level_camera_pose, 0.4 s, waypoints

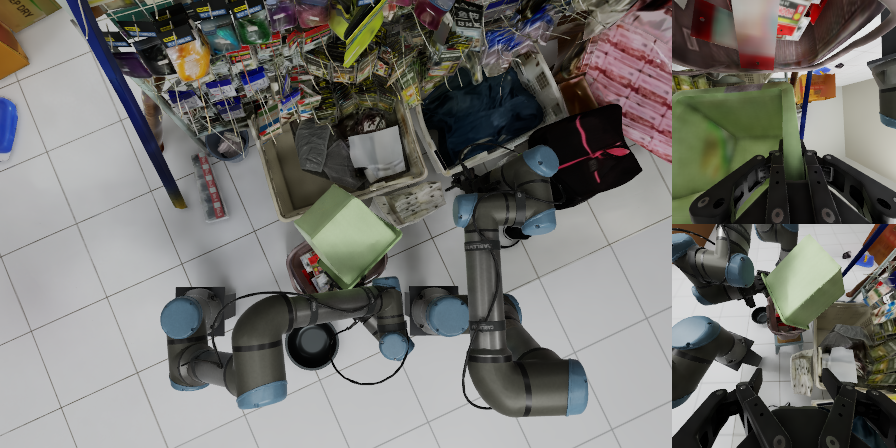R 326 1402 180, -48 85 -22, -39 2 92, 88. L -12 1540 0, -69 9 72, -73 -9 -68, 23. Camera 2106, 0 100 9, 100 0 0
R582851295452585478461502592088 L497885250431509572427491432023

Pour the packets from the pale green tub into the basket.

R582850295452585478461502592088 L498886249431502573428491432000
